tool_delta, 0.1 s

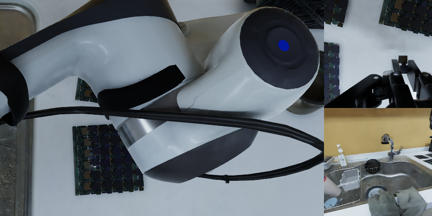R 133 655 136, 0 100 3, 99 -1 17, 15. Camera 699, 12 97 23, 99 -12 0

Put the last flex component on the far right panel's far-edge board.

R525506501500498472487
